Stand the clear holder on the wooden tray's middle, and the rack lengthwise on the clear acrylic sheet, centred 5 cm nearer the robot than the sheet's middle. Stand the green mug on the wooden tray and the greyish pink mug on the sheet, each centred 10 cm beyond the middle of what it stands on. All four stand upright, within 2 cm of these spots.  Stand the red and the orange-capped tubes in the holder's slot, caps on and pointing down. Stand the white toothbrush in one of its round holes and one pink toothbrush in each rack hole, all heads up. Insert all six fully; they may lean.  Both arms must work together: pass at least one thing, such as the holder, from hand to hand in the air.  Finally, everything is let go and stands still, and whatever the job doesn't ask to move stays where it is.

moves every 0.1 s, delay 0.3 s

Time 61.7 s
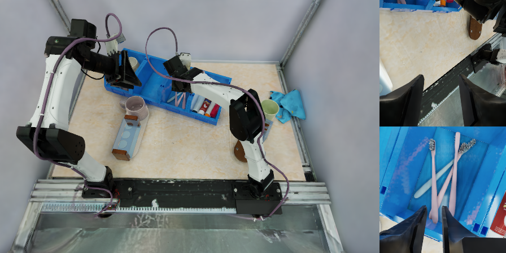C561 R492688406495568573599510498021 L456642368570565529572438468045

R501479505505505501500 L502496498
R500479506505504501500 L500498499
R500480506506504501500
R499483505505503501500
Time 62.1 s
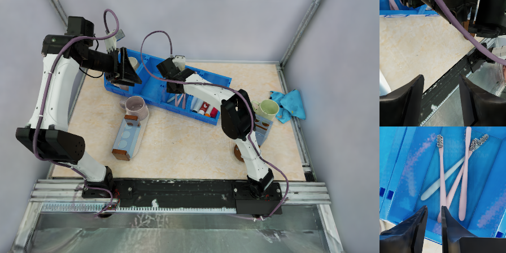C561 R486693407497570572600509496019 L457638368574561529567436462045

R499491502503502500500
R498493500
R498495500 L500502502
L500502502
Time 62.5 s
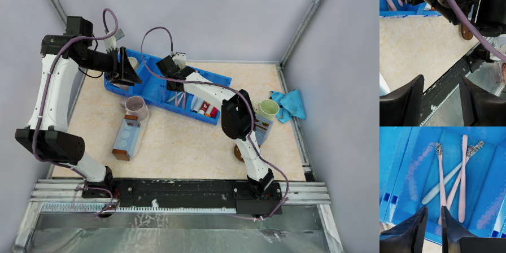C561 R487689409499567574599509493019 L457637368575560530567436462045

L500502502
L500502502
L500502501
L500502501
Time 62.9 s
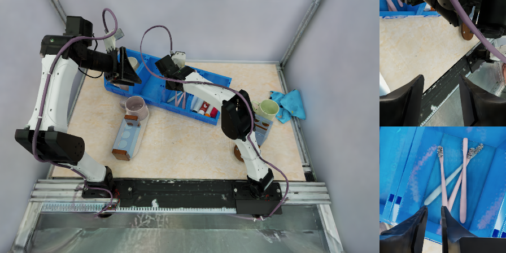C561 R486688409499566575599510493019 L457637368575559530567436461045

L500502501
L500502501
L500502501
L500502501
L500502501
L500502501
L499502501
L499502501
L499502501
L500502500
R500514500492493500500 L501501499
R501528501485487500500 L503501498499500500500
R504543511482487501500 L502501498
R509556521482489500500
R509559521485492499500
R505554515488493499500
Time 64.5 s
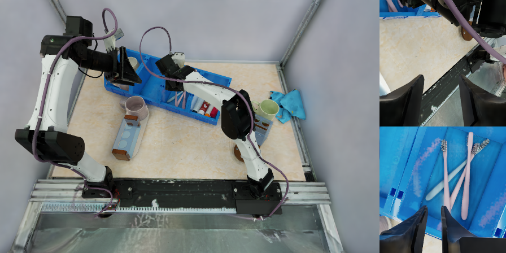C561 R485689408494570571599511498019 L457637368575559530567436461045

R498541506493494500500
R493529504496495502500
R491524502499496502500
R491527501499497501500 L501499499
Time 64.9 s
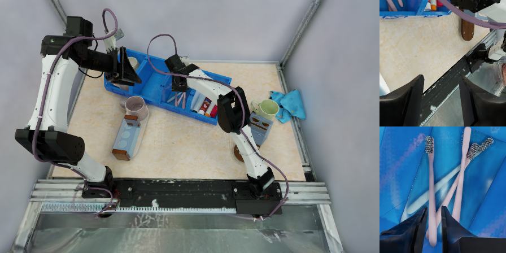C561 R490704415492579561599510500019 L457637368574560530567436462045

R494531499498497500500
R496535495497497498500
R498532494496498498500
R498526495497498498500
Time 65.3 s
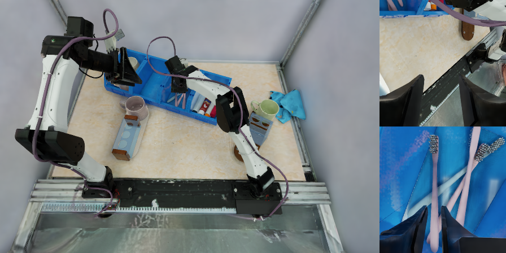C561 R488708416489579560599512502019 L458638368574560530567436462045

R497521496498498499500
R497518497
R497518497
R497517496
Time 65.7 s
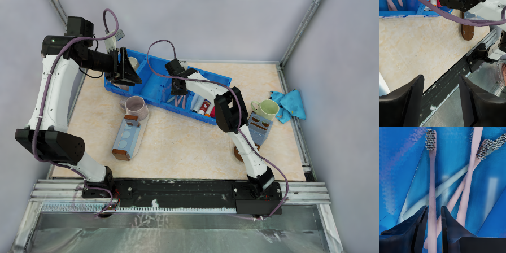C561 R488712415489580558599511502019 L458638368574560530567436462045

R497517496498498499500
R498514496
R498508497
R499504498
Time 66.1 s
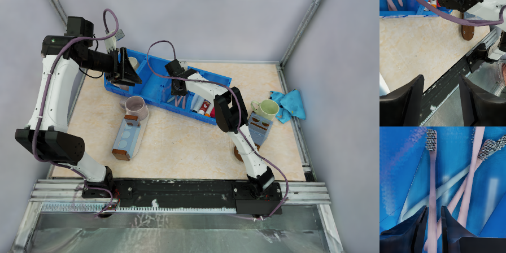C561 R488713415489581558599511503019 L458638368574560530567436462045

hold
R500497501
R500497501
R500497501
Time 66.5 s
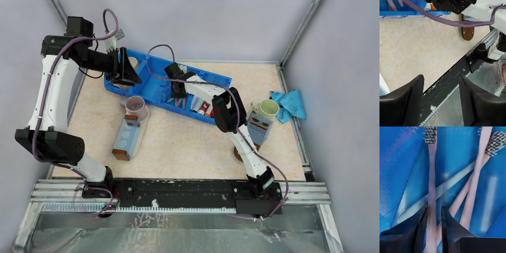C561 R488717414489582557599511504019 L458638368574560530567436462045

R500497501
R500497501
R500497501
R500497501
R500497501
R500497501
R500497501
R500497501
R500497501
R500497501
R500498501
R500497501
R500498501
R500498501
R500498501
R500498501
R500499500500500500481
R500500500500500500481
R501500500500500500489
R500500500500500500492
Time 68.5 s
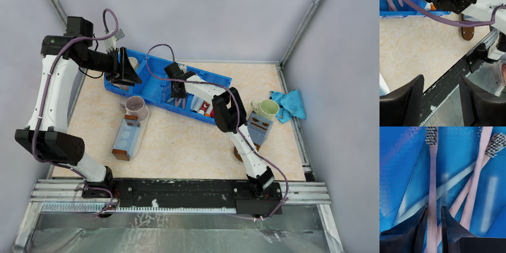C561 R487716414489581557599511504015 L458637368574560530567436462045

R500500500500500500492
R500500500500500500492
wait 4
R507494504499500499492
R513488508498501497492
R514474510500501498492
R513467508
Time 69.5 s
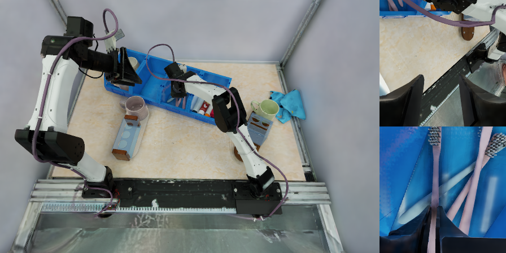C561 R488716414489582557599511504009 L458637368574560530567436462045

R515465507503502498492
R513458509507503499492
R503445512515502501492
R496429514522501504492
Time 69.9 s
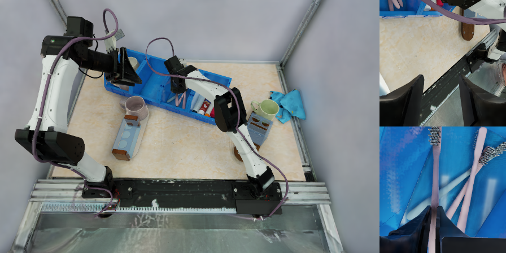C561 R487709416488581558599511505009 L458637368574560530567436462045

R487409504530495508492
R478400491535489511492
R475407469535481513492
R474415459535476514492
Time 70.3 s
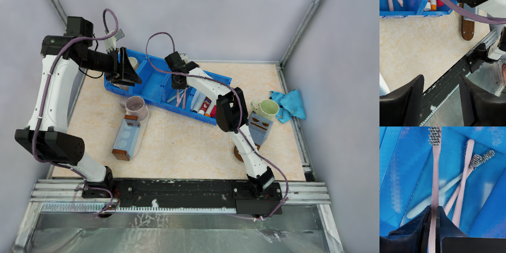C561 R489703418490578561600509505009 L458637368574560530567436462045

R479429454534473515492
R480437454532470515492
R479441454532468516492
R478443451532467516492
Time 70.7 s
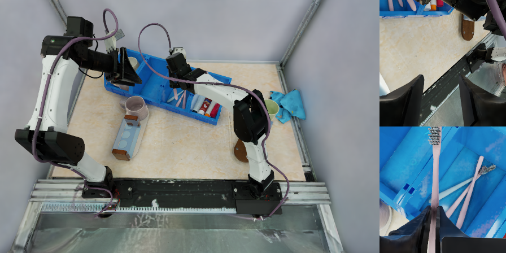C561 R485679406472557577596512526009 L458637368574560530567436462045

R478443447532466516492
R479443444531466516492
R482446445529468515492
R485452445527470514492
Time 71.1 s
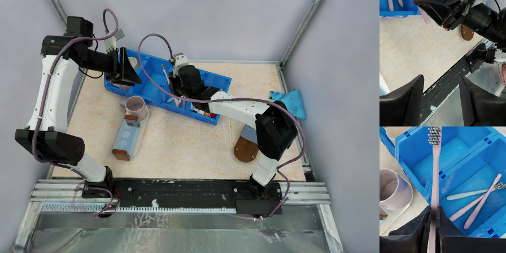C561 R482670393448537577585512551009 L458637368574560530567436462045

R489463453521475512492
R492472461516480509492
R495480474511487507492
R497486483508492505492
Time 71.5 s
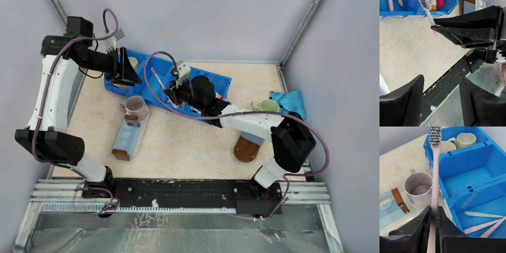C561 R477658376423512563563504577009 L458637368574560530567436462045

R498491488506495504492
R499493491504496504492
R500494491503497503492
R501495492503497503492
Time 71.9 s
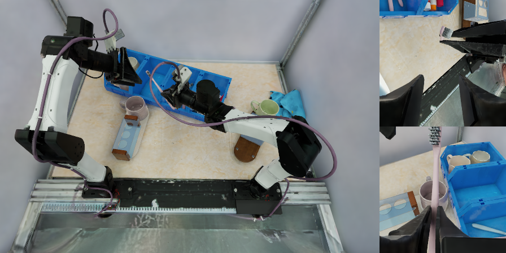C561 R476653370416504554554500584009 L458637368574560530567436462045

R501496493502498502492
R500494496502499502492
R500495498
R500498500
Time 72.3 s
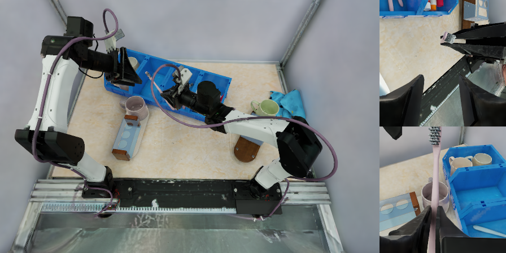C561 R476653369415502552552499585009 L458637368574560530567436462045

hold
R500503501
R500503501
R501503501
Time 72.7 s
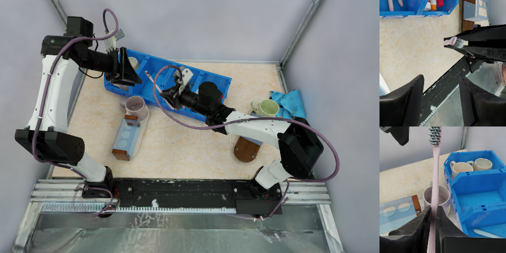C561 R475651368414499552552498586009 L458637368574560530567436462045

R500503501
R500503500
R500503500
R500503500
R500503500
R500503500
R500503500
R500503500
R500503500
R500502500
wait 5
L509503509502499503500
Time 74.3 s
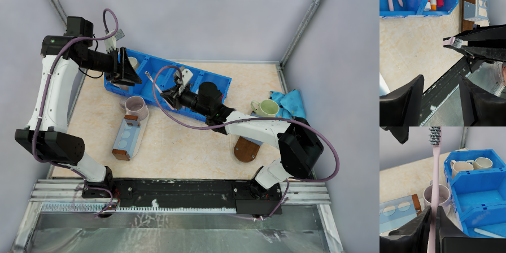C561 R476652368414499551551499586009 L458637368574560530567436462045

L517507518504497506500
L528512521504498506500
L532516523503499506500
L528521523501498504493
L523526522499498503493
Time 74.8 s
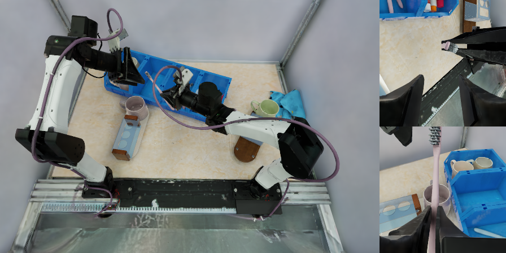C561 R476652368414500551551499586009 L461638368573561531568439460045

L517528517498498503489
L515527512497499503493
L510520509498499502495
L505515507
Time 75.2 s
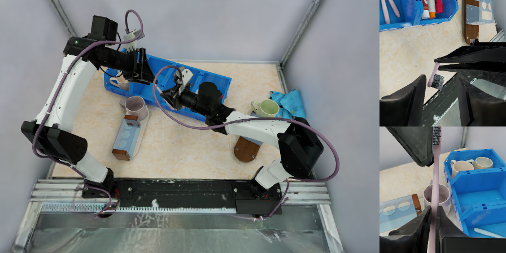C561 R476652368414500551551499586009 L470641371572562530569442457039

L500511507499498501468
L499509506499498501468
L499509505499498501480
L501507503498499500488
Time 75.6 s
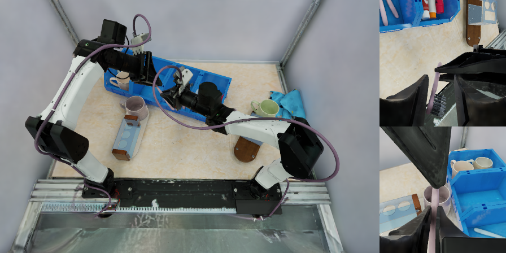C561 R476652368414500551551499586009 L475645373572564529569442457027

L501506503498499500488
R499498500 L501504502499500500488
R499497500 L500504502
R499497500 L500504502
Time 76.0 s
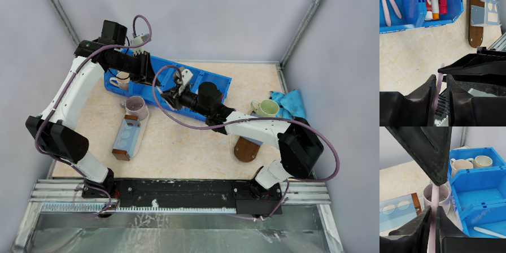C561 R476652368415501552552499585009 L474646374570564530570443458013

R499497500 L500503502
R499497500 L500503502
R499496500 L500502501
R499496499
R499495499
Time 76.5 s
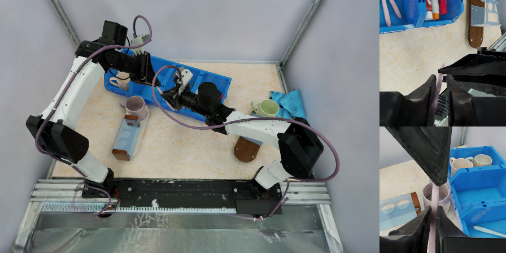C561 R476653368415501552552499585009 L474647374571564530570443458013

R499495499
R499495499
R499495499
R499495499
R499495499
R499495499
R499495499
R499495499
R499495499
R499496499
R499496499
R499496499
R499495499
R499496499
R499496499
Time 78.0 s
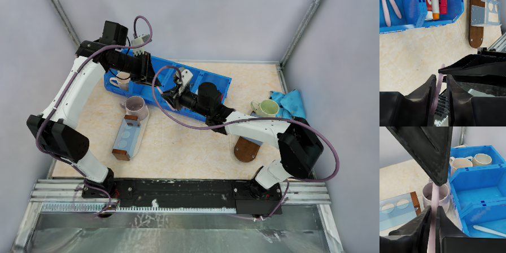C561 R476653368415501553553499585009 L474647374571564529570442458013

R499496499
R499496499501499501522
R499496500501499501522
R499496500501499501520
R503510504497503497500 L499498499
R505518506494505494500 L499495498
R505520506494505493500 L499495498
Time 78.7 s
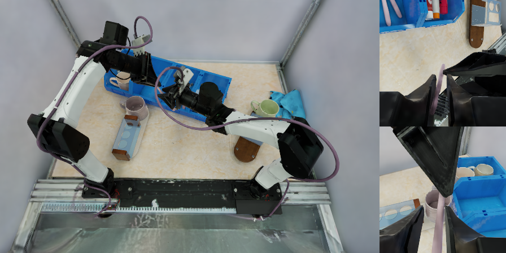C561 R475648367413494549549497587029 L474648374570565529570442459013

R505520505494504493500 L500495498
R522525504492509492500 L500495498
R539529502491513490500 L499495498
R548530508491521490500 L479507501505495510490
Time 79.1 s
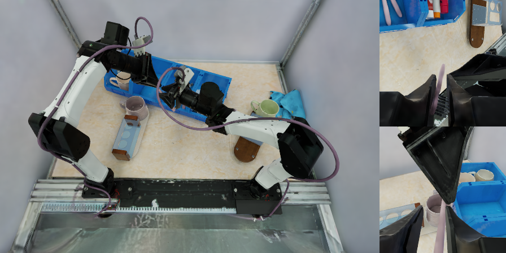C561 R474647367413492548549497587030 L474649375570565528570442459013

R550531516491527489500 L460519503509490520490
R538538531489533486500 L439526499513486528490
R528552540486537483500 L425527497516483533490
R521559544484539481496 L420524495517482533490
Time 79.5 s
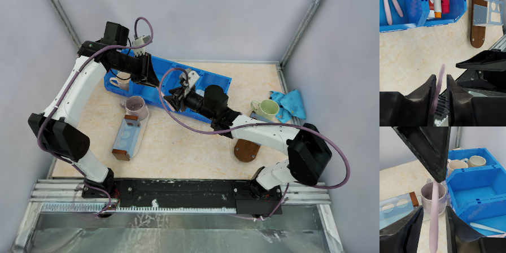C561 R481650366417498555555498583030 L474649375570566529571443459013

R514554543484538481500 L420522495518482533490
R515548541485539482495 L431520497517485529490
R518543539486540483500 L441520500515486524490
R520543536486540482500 L458522501510490518490
